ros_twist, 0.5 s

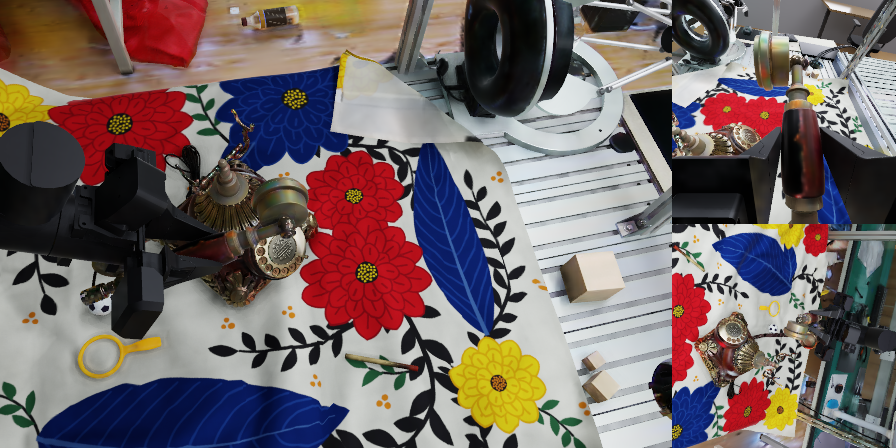R 440 -31 274, 84 -10 -53, -1 -98 18, 30. Camera 483 -278 810, 15 42 -90, 97 -22 6

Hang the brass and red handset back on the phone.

twist: {linear: {x: 0.002, y: 0.238, z: 0.032}, angular: {x: -1.14, y: -0.41, z: 0.61}}
gripper: {position: 0.000}
